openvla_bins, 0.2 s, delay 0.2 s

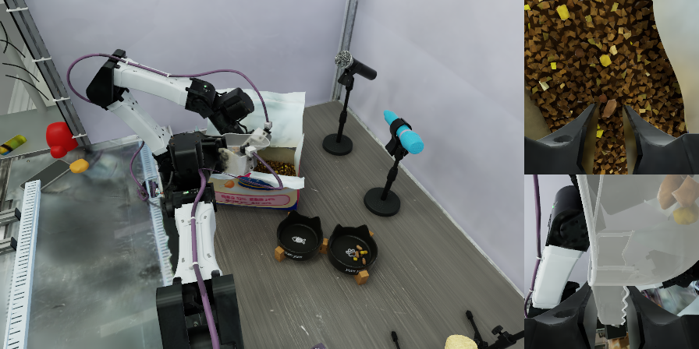R -147 -81 820, 15 -57 81, 12 82 56, 26. L -47 -21 1028, 53 75 39, -45 64 -63, 21. Camera 843, 0 -70 -72

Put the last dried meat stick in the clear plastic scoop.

128 128 128 128 128 128 0 128 129 129 128 128 128 64
